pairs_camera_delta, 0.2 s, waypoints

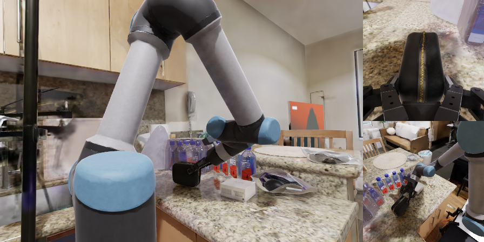R 60 217 791, -65 57 50, 61 0 79, 56. Camera 280, -4 -100 2

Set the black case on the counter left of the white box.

position x=+0 y=+5 z=+0 rotation rx=-0.1 ry=+0.0 rz=+0.1 grip=-40
